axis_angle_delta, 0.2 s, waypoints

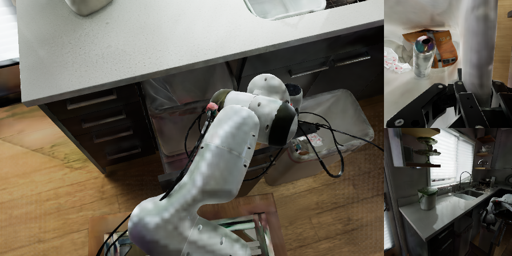R 428 -470 -402, -13 -15 -98, -13 98 -13, 20. Camera -47 -1 855, 41 -5 -91, -13 -99 0

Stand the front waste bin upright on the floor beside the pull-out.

position: -0.1 0.2 0.1; rotation: -0.73 0.14 0.67 0.6; gripper: 0.0
